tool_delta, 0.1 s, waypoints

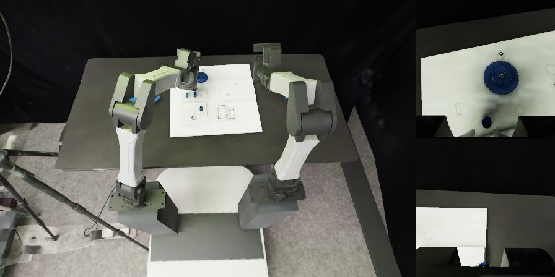R 203 740 678, -7 58 82, 100 1 8, 12. L -86 796 666, 11 76 64, 98 1 -18, 25. Camera 830, -1 89 46, 100 1 0

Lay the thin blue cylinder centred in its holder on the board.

R500465523499496500488 L521483459499508499505
